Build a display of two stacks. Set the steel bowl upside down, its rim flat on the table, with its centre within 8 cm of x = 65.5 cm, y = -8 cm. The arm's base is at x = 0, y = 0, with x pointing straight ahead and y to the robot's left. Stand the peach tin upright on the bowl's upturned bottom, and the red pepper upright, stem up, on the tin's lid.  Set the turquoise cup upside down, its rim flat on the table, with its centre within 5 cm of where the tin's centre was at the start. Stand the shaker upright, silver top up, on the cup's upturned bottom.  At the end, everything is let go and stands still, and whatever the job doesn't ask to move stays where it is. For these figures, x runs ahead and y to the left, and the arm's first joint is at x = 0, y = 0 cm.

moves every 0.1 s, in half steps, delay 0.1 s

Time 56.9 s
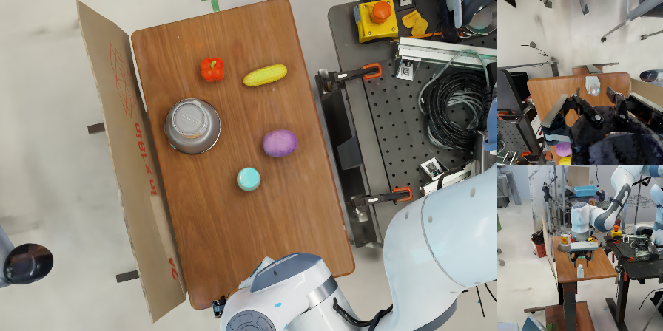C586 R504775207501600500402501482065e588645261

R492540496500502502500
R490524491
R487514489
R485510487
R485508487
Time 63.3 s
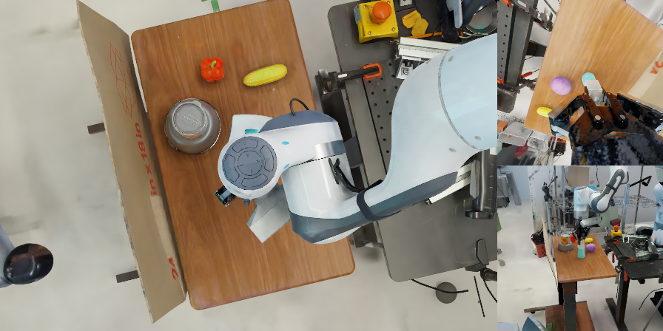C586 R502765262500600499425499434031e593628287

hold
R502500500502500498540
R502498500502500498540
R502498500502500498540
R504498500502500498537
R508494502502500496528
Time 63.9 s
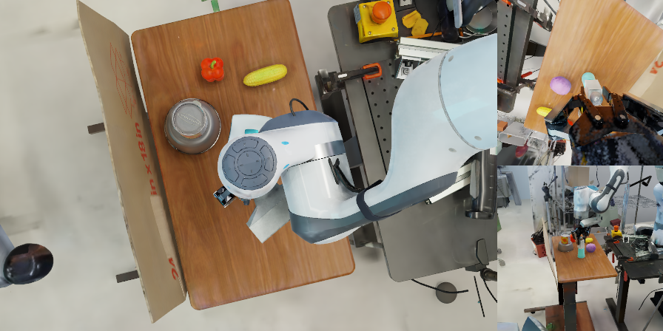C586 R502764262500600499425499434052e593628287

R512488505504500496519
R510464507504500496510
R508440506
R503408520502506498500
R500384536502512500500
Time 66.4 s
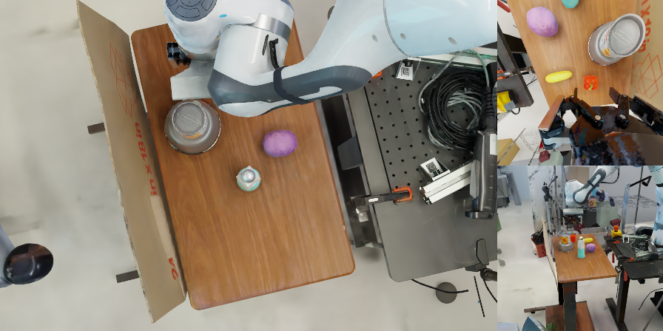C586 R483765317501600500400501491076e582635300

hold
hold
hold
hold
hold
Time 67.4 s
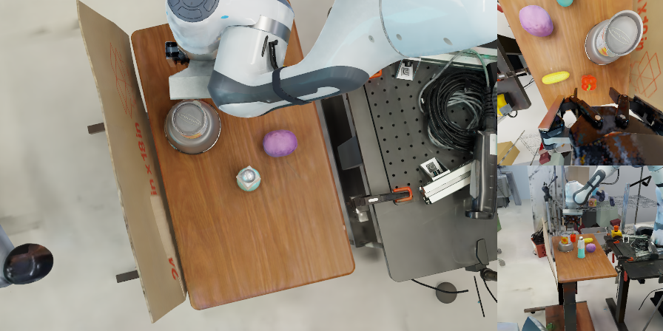C586 R482767317498600500400498494076e580637300

R500570500
R498566502
R496558500
R498542500500496498500
R500528500500494496500
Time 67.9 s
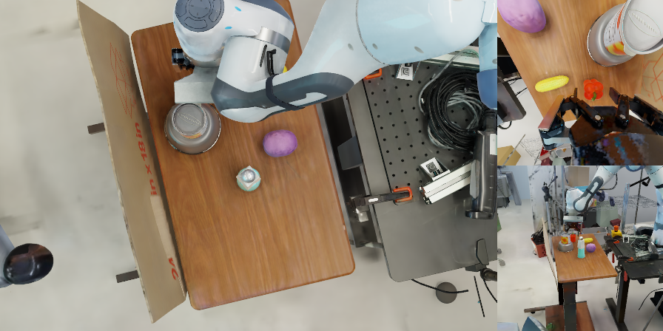C586 R483779317499600499400499496076e576642300

R498512500
R494502500
R494498502
R494496502
R494496502
R496498502
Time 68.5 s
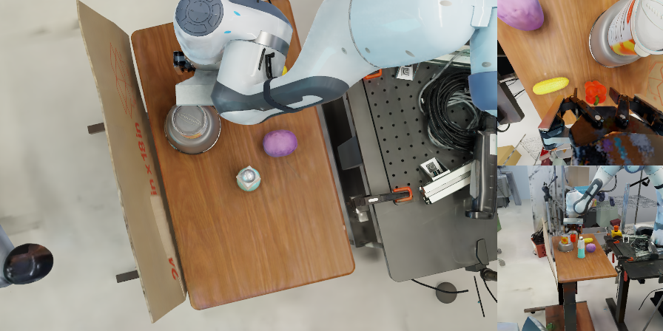C586 R483782317500600500400500496076e575644300

hold
hold
hold
hold
hold
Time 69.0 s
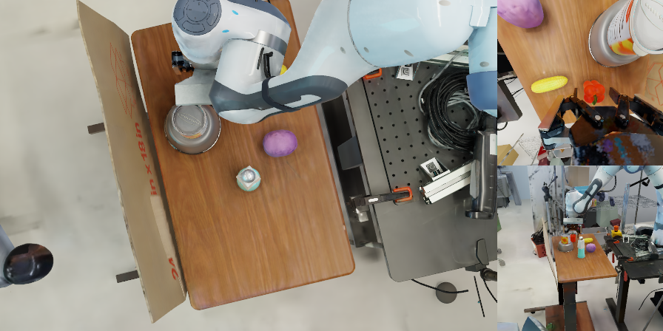C586 R483782317500600500400500493076e574644300

hold
hold
hold
hold
R500498500500502500460
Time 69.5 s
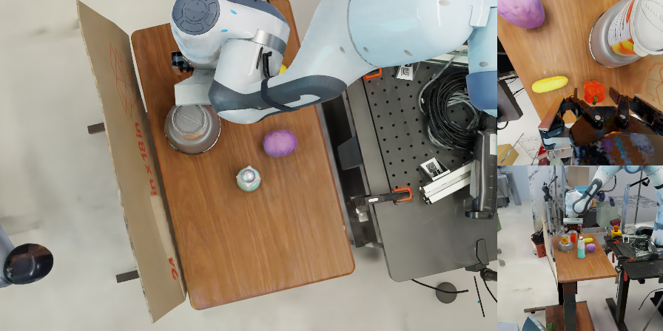C586 R483782317500600499400500493076e574644300

R500498500500502500460
R500498500500502500460
R500498500500502500460
R500496500500502500460
R500496500500502500460
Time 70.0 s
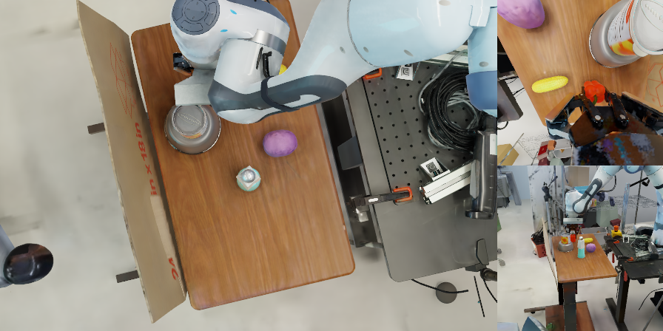C586 R483782317500600499400500493043e574644300

R506494498500500498460
R510490499500500496460
R508462492502498498460
R505434490502496498490
R497394474502492500490
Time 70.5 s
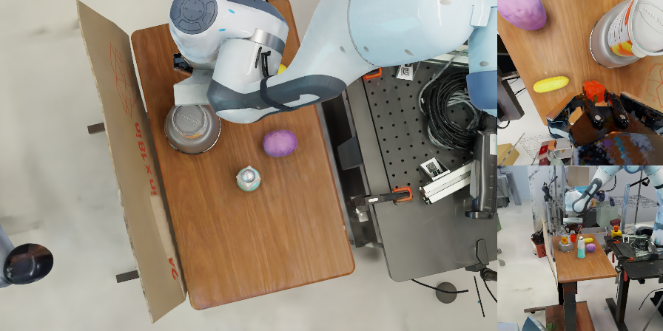C586 R483781317501600499400501493040e575643300

R492364462504490500490
R485352437504486500490
R480352419504486498490
R475384405506488498490
R469418400506490500490
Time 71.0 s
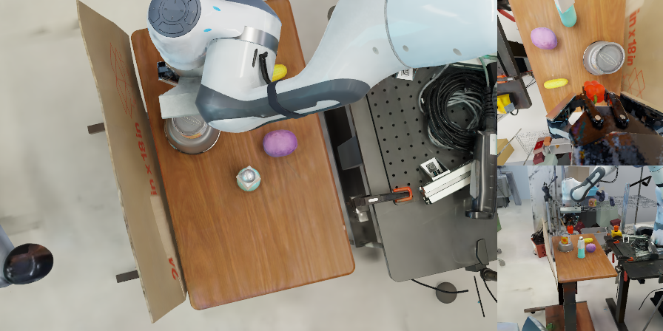C586 R479758306502600497401501486040e581636297

R472466416508492500490
R475500435508494500490
R476522463506498502490
R471532482506500504490
R474530497506502506490
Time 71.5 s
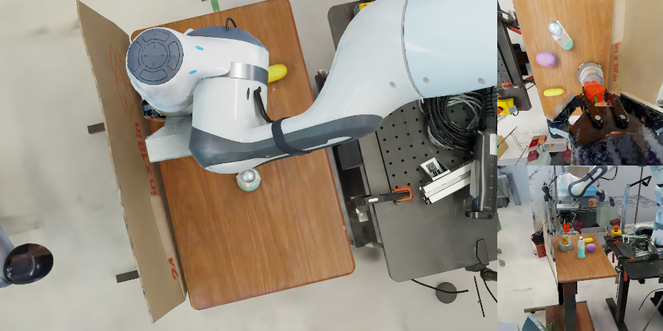C586 R475751290501600497402501480040e583635293

R476526499506502506490
R484520499504502504490
R492516498
R492510496
R492508496
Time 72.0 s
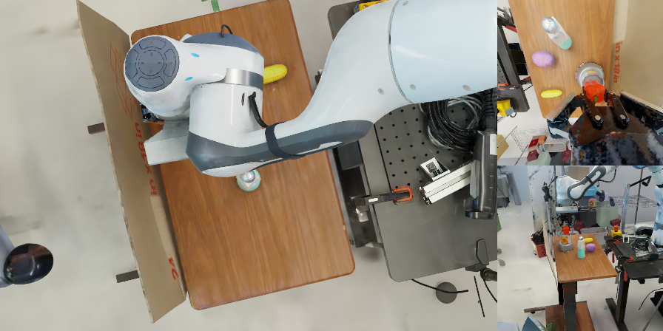C586 R474755290502600498402502480040e581637292

R490506497504502504490
R490506497504504504490
R490506499504504504490
R490506499504502504490
R490506499
R494504500
R496502502
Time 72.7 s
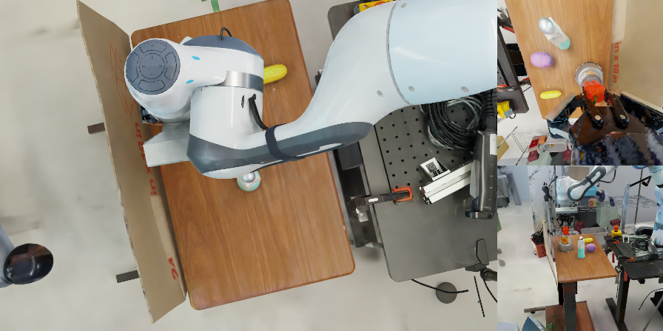C586 R473755290501600499402501481040e581638292

hold
hold
hold
hold
R502502500500500500540
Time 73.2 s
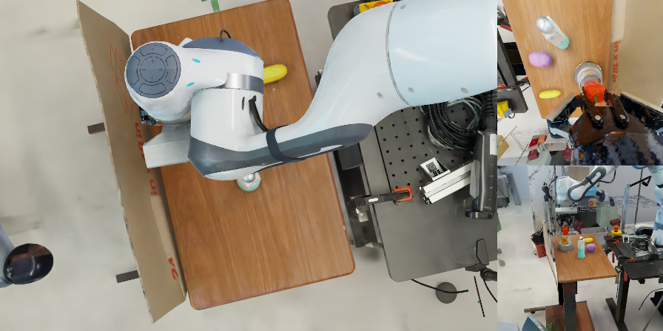C586 R473755290500600500402500481040e580638292

R502502500500500500540
R502500500500500500540
R502500500500500500540
R504492502500500498537
R506486502500500498528
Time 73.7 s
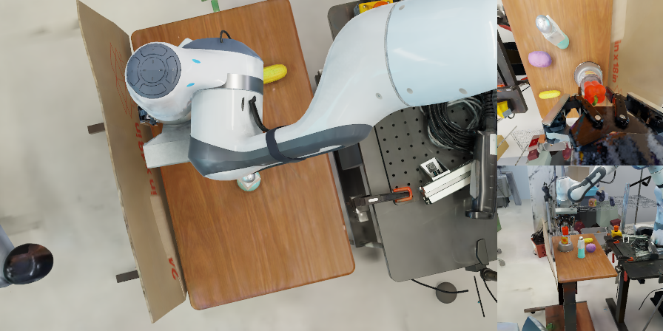C586 R473756290500600500402500481064e580638292

R508464502500500498519
R510444503502500496511
R516410505
R524382503
R546364506
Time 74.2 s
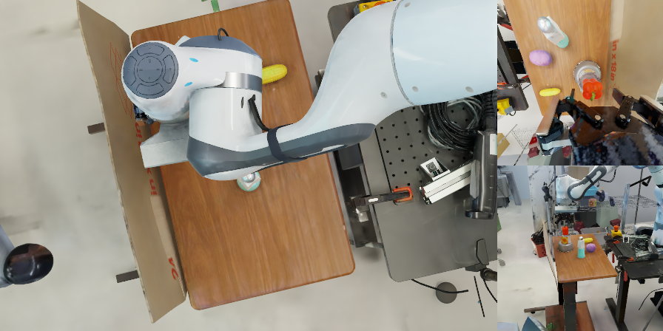C586 R472751290500600501402500481087e582636292

R566358510
R585388513498500498500
R599420515498500502500
R607462516
R603490514
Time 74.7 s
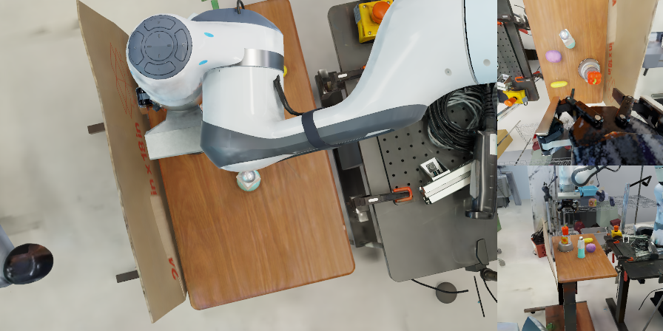C586 R478731293499600502402499481087e592627294

R590506507496500498500
R576512502
R554504499
R536496498
R524488497
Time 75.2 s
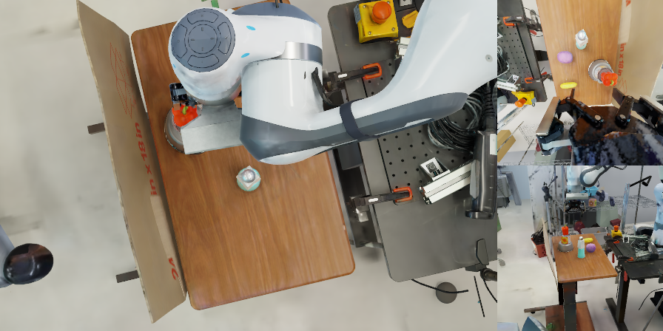C586 R490734294500600501402500481087e600621296

R518486499
R516484499
R516486499
R516486499
R512490501
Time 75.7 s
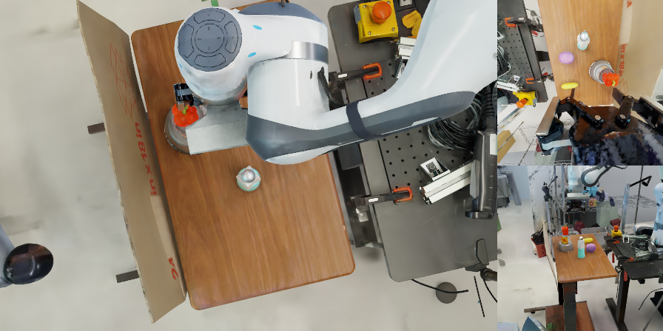C586 R491733294500600500402500481087e601620297

R506496500
hold
hold
R496504500
R496502500
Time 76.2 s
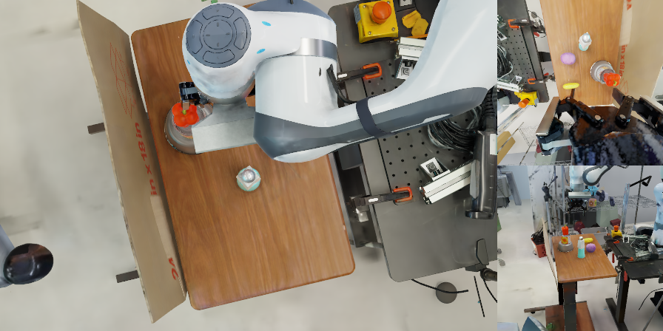C586 R493732294499600500402499481087e603619297

R496502500
R496502502
R496502502
R496502502
R496502500
R496502500
R496502500
R496502500
R496502500
R496502500
R496500500
R496500500
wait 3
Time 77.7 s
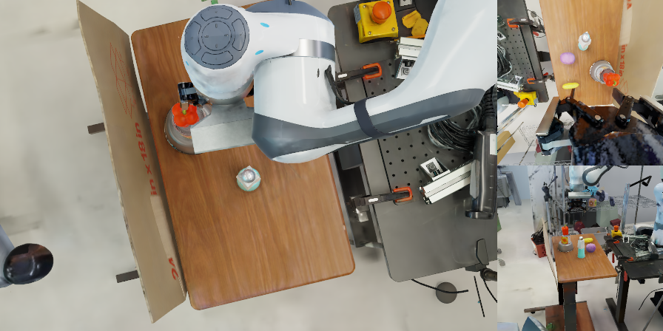C586 R492732294499600500402499481087e603619297

hold
hold
hold
hold
hold
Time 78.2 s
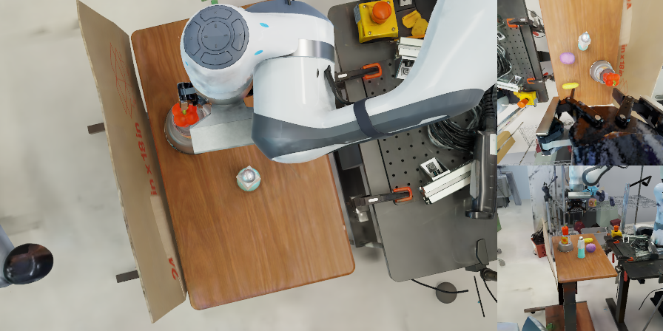C586 R492732294499600500402499481087e603619297

done
